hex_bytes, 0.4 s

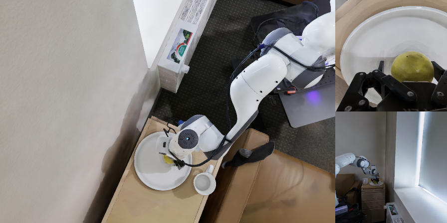R 9 1236 34, -18 97 -14, 57 -1 -82, 88. Camera 1451, 0 98 19, 100 0 0

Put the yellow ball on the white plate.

8048047F5800800800000
